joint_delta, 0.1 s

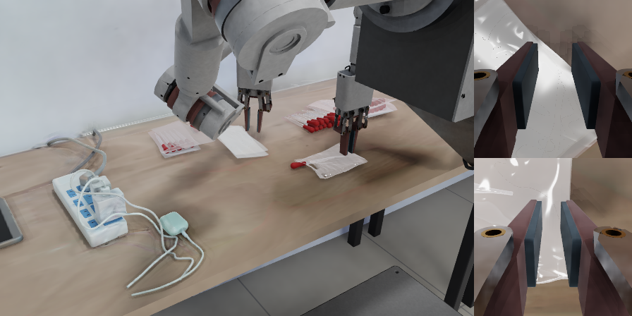R joints 119 -95 -115 -101 11 130 33, 315 -119 29, -1 1 -100, -2 -100 -1, 12. L joints -130 -103 152 -74 -27 101 -21, 517 14 40, 6 -2 -100, -70 -71 -3, 22. Camera -372 612 569, 74 -45 -50, -53 -85 -1

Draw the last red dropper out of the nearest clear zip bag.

R500500500500500500500501 L544522528398500536616501
